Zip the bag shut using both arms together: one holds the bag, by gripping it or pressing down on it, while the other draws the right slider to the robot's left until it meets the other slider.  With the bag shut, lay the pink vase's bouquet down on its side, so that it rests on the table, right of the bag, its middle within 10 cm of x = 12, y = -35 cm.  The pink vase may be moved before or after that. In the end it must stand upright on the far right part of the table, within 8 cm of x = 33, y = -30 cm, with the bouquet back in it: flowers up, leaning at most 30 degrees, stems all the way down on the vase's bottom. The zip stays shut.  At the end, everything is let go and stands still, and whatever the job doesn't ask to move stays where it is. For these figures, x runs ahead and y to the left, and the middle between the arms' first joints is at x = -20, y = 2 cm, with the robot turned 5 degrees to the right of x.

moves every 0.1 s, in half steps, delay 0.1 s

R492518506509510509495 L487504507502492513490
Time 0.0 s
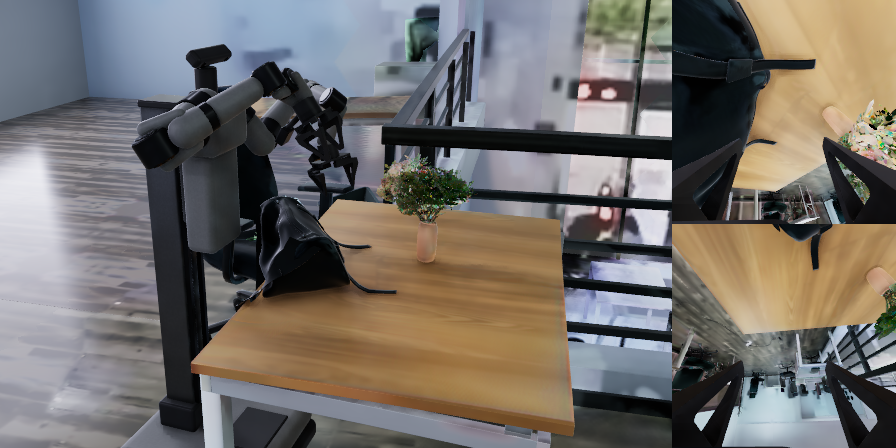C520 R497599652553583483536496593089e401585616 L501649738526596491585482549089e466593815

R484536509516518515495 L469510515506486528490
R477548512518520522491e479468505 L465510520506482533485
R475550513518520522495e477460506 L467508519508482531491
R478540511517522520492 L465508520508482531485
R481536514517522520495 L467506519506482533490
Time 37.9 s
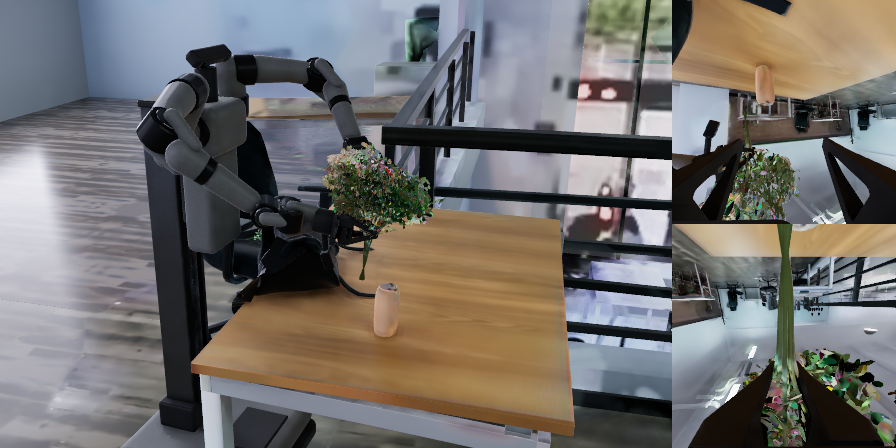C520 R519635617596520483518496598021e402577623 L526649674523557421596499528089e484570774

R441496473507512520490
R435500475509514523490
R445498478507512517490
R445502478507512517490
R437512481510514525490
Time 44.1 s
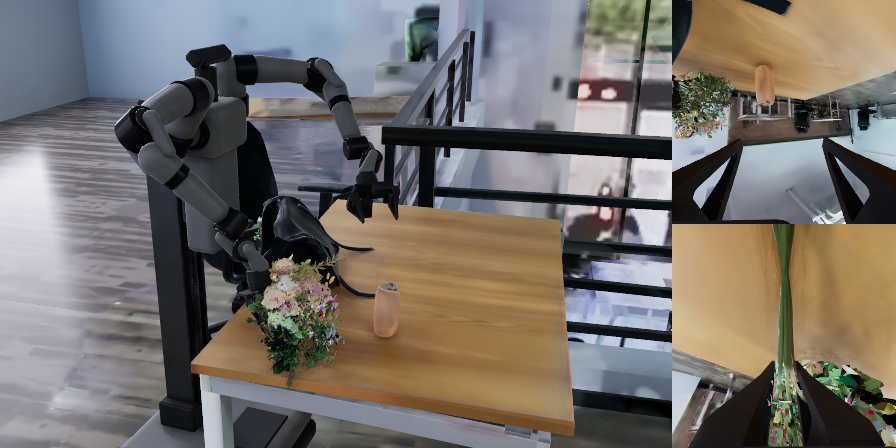C520 R459691607517595472586500551021e392577623 L526649674523557421596499528089e484570774

R503500500500500500480
R503476500
R503454500
R512434499498496497490
R516430495493494493490
R535428497487486485490
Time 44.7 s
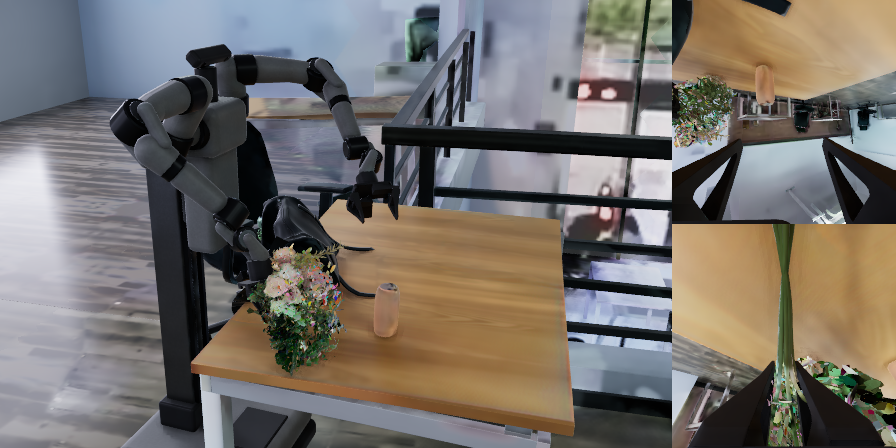C520 R460683608519594472585499553021e389573624 L526649674523557421596499528089e484570774

R548428498482480481490
R553430501479476478490
R557428503481476477490
R557426503481476477490
R557426501480476475490
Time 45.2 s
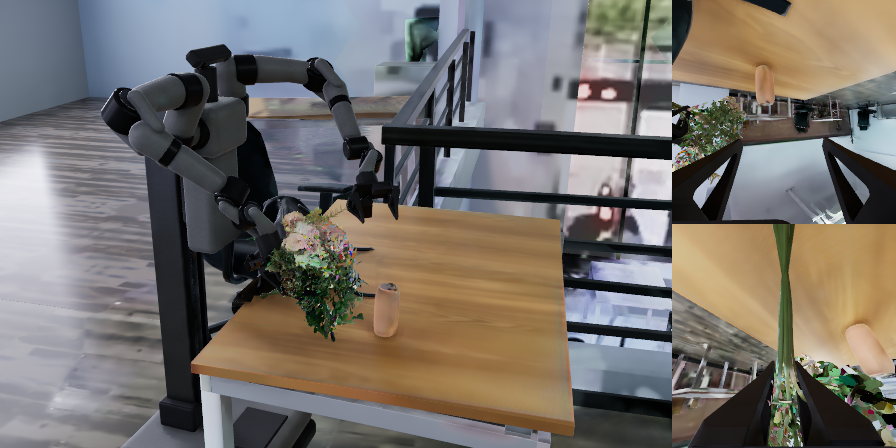C520 R472667609539585464573496569021e385568627 L526649674523557421596499528089e484570774

R558426502480476475490
R555430505481476477490
R557428503481476477490
R558426505482476476490
R559430507481474474490
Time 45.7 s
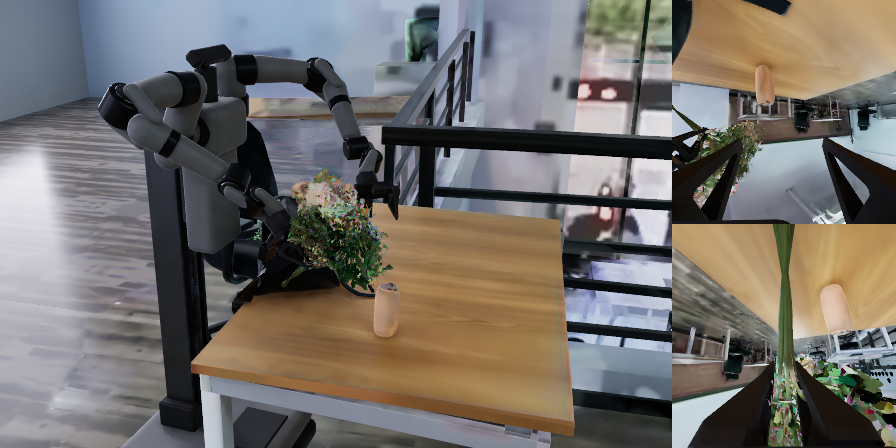C520 R486650609562568462555496583021e383566628 L526649674523557421596499528089e484570774

R563432509480474475490
R561446513481476477490
R565452512483476473490
R565464515486478471490
R563476519491480470490
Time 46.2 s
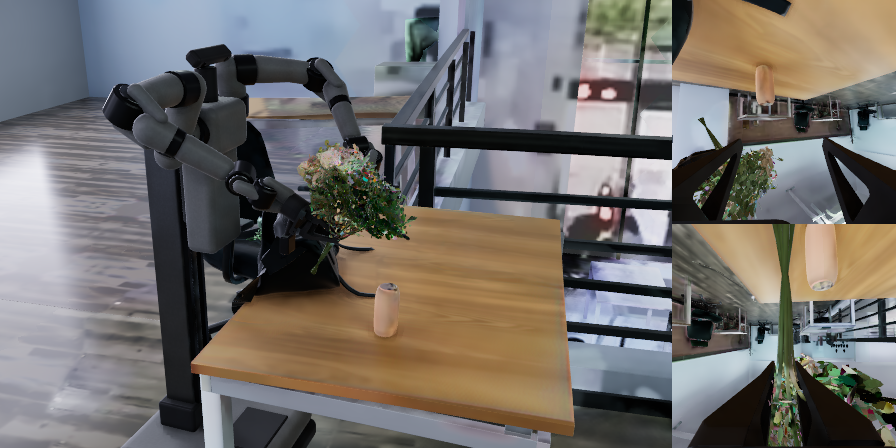C520 R501636612583546468536500593021e386567627 L526649674523557421596499528089e484570774

R563490526493480470490e538546475
R566494526492480469490e544556473
R561510530493480470490
R555520529494480475490
R540506518497486482490
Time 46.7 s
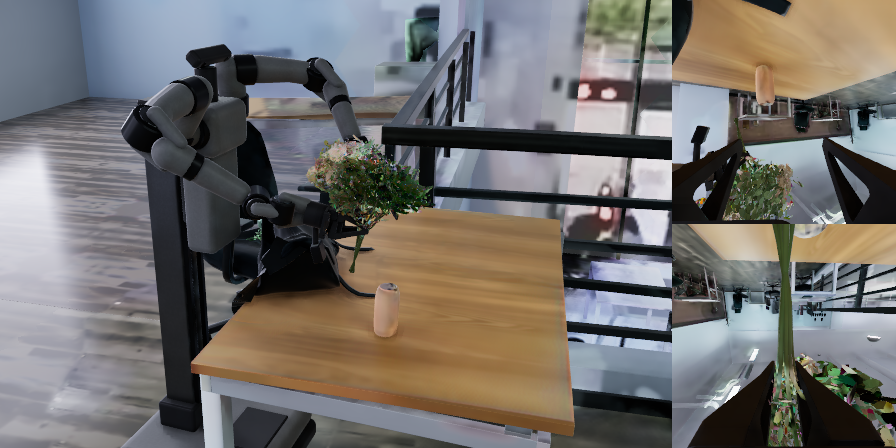C520 R517634618596519481519500598021e396578622 L526649674523557421596499528089e484570774

R535496514498490484490
R534496510495492484490
R533500508497494485490
R521504512499494491490
R519500506500496493490
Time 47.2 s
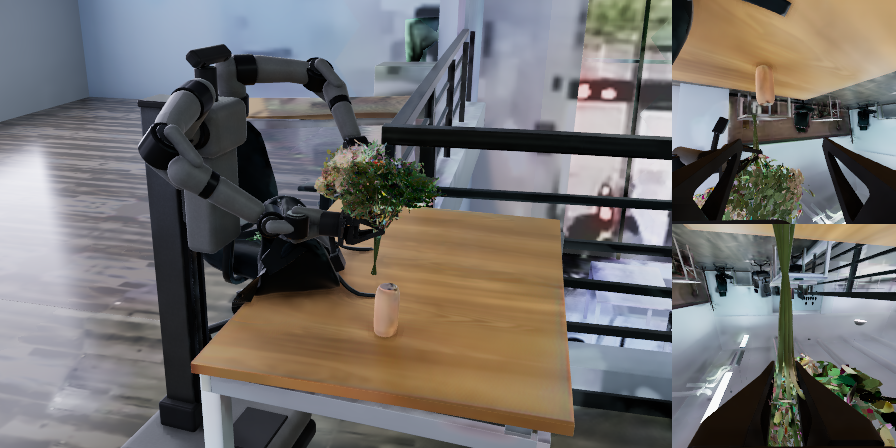C520 R525634621599506488512500599021e404586620 L526649674523557421596499528089e484570774

R519498499500498493490
R519496499500500493490
R516500501498500494490
R516502501
R516498498498500494490
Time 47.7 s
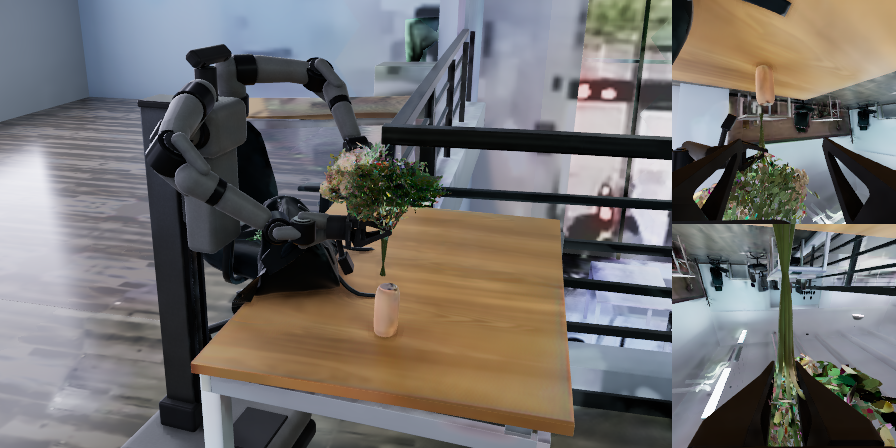C520 R528635621599502490510500599021e408590620 L526649674523557421596499528089e484570774

R513496498
R506496498
R502496499
R502494499
R502494499
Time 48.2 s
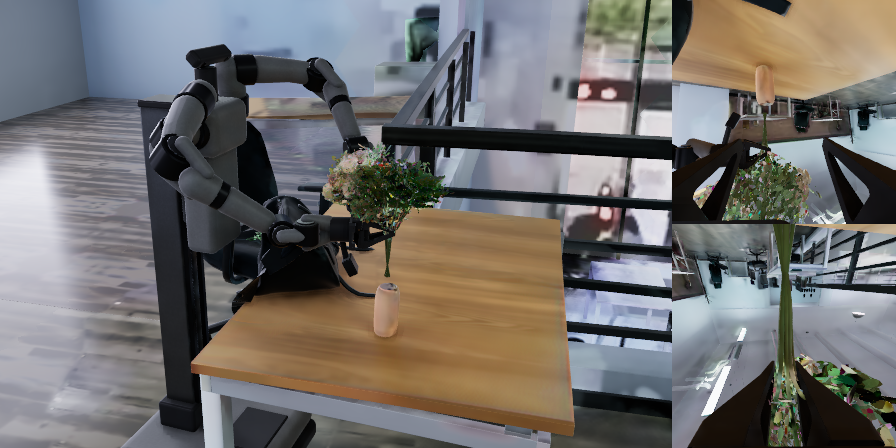C520 R530635621600500490510501599021e409592620 L526649674523557421596499528089e484570774

R502496499
R502496499
R502496499
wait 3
R502516499
R502534499
R498546501
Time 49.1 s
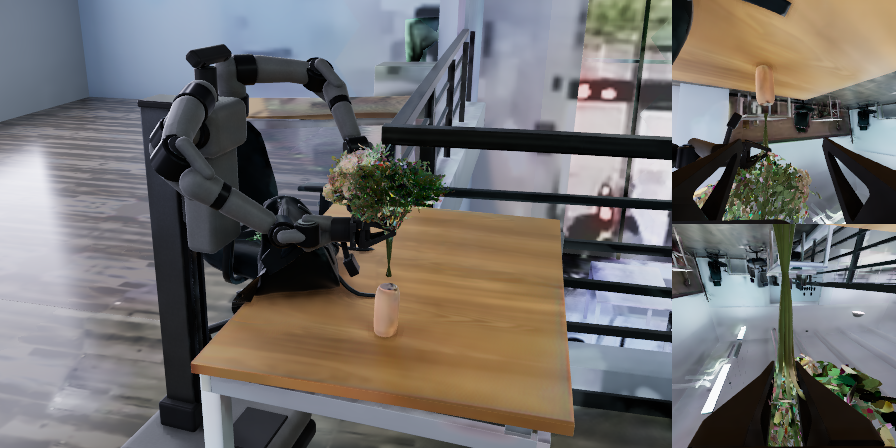C520 R531636621599498490510501599021e410593621 L526649674523557421596499528089e484570774

R498546504
R500542503
R501544502
R500552503
R498560504
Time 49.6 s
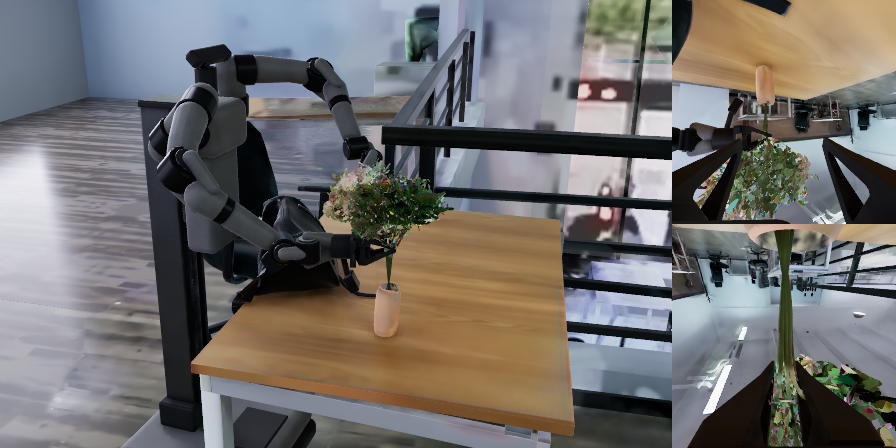C520 R531646620599499489511501599021e413600621 L526649674523557421596499528089e484570774

R498562504
R500560503
R500558503e527532517
R500560503e530532518
R502536506503498500540
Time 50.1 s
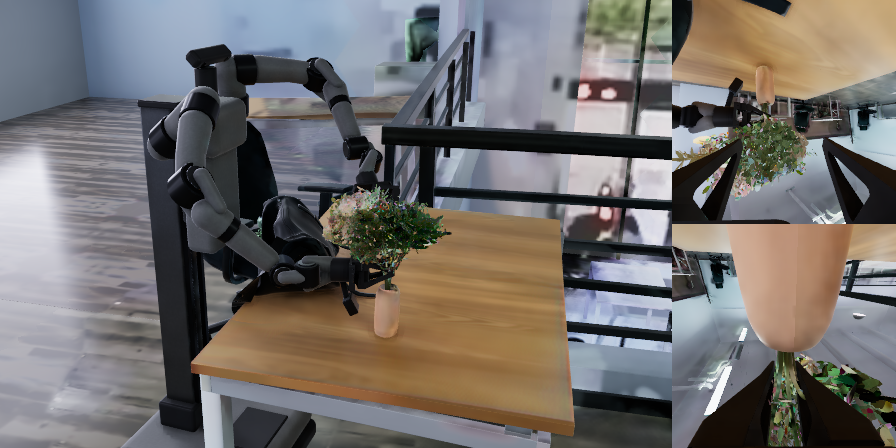C520 R530661620599499489511502599021e417610624 L526649674523557421596499528089e484570774

R505508504502500499540
R502498499502500499540
R500498500503500500528
R500498500501500502515
R500500500501500502507
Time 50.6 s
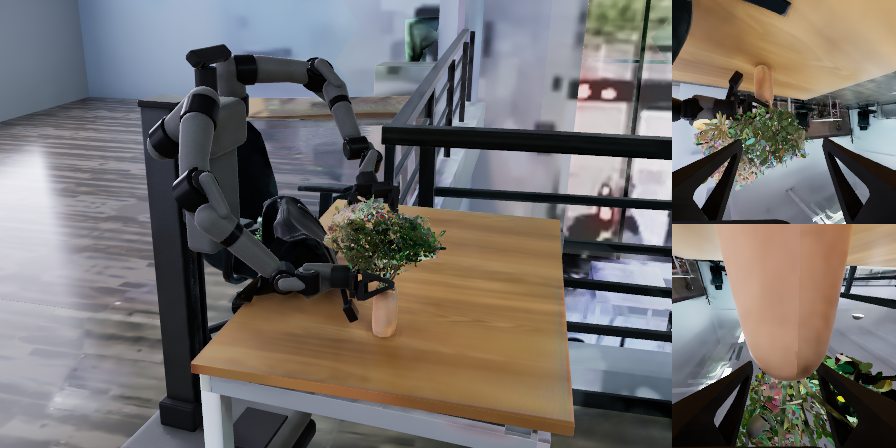C520 R530664621599499489511501599071e419612625 L526649674523557421596499528089e484570774

hold
hold
hold
hold
R498520501
R498538501
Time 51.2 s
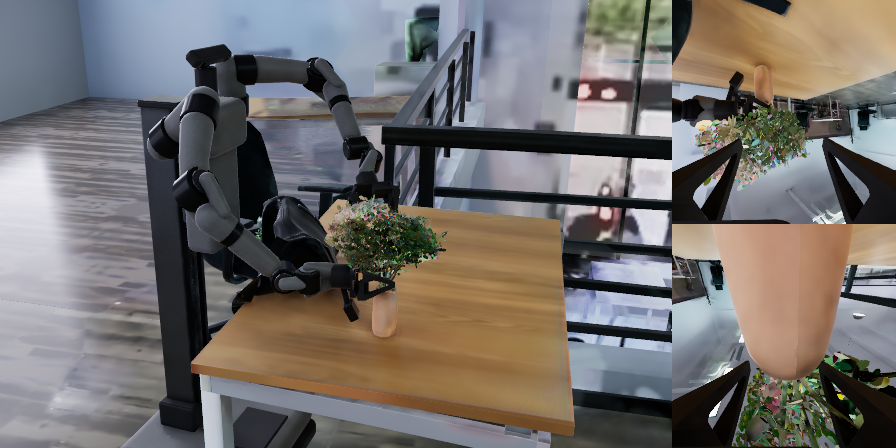C520 R531664621599499490510501599075e419612625 L526649674523557421596499528089e484570774

R468540503500500500505
R439526512500500500505
R451514504e485482493
R448508493498502501506e487476492
R442494495499502498506
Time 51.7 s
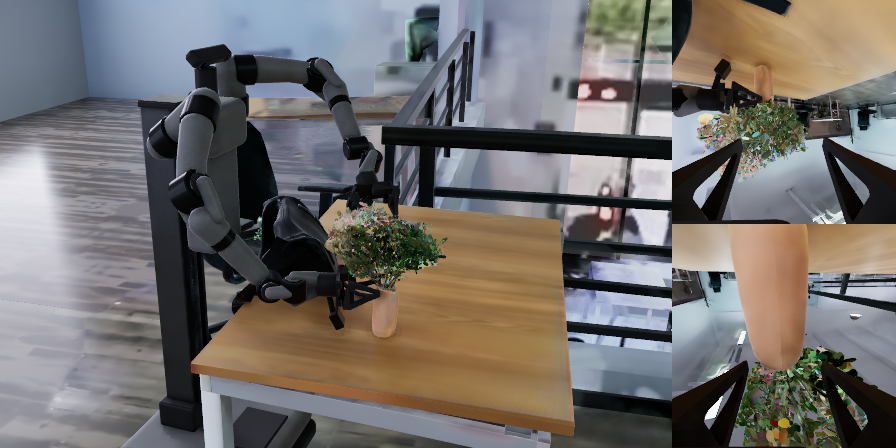C520 R521671623600500491509500600080e416613625 L526649674523557421596499528089e484570774

R452490495
R445500495498502501506
R435496502497502500506
R444500504e488474497
R445492495499502513500e483446493
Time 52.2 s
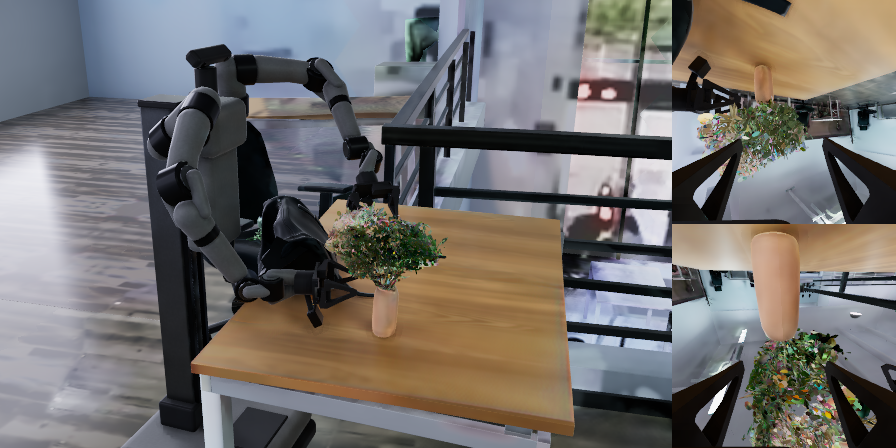C520 R507670624600499491509500600088e410606623 L526649674523557421596499528089e484570774

R452476495501502519500
R453466492500504517500
R469484485497504510500
R474492492499504508500
R474492499501502512500
